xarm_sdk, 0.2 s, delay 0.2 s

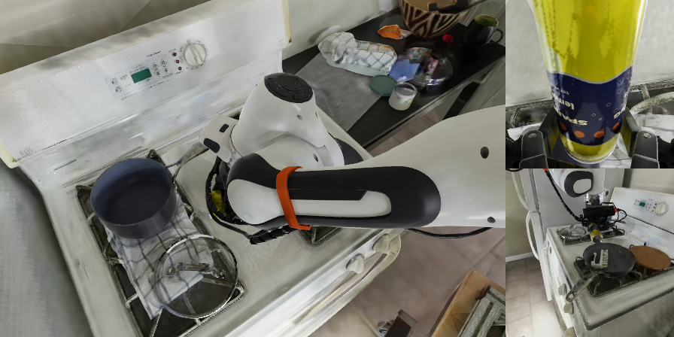R 632 138 97, 25 24 -94, -87 47 -11, 57. Camera 333 342 732, 40 -40 -82, -71 -71 0
arm.set_servo_cartesian([632.2, 138.1, 97.2, -173.4, 19.0, -116.3])
arm.set_gripper_position(554)

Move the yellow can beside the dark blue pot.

arm.set_servo_cartesian([655.7, 129.3, 50.8, -174.7, 19.0, -117.5])
arm.set_gripper_position(170)
